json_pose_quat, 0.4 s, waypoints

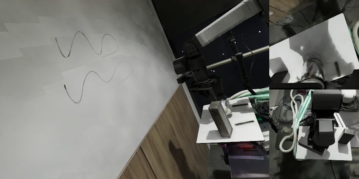R 312 15 138, 6 -2 -100, -43 -90 0, 53. Camera 237 611 413, 60 -78 -16, -75 -49 -44
{"arm": {"position": [0.312, 0.015, 0.138], "rotation": [0.005, 0.975, -0.219, 0.033], "gripper": 0.053}}

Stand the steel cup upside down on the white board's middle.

{"arm": {"position": [0.313, 0.023, 0.134], "rotation": [-0.002, 0.976, -0.216, 0.034], "gripper": 0.040}}
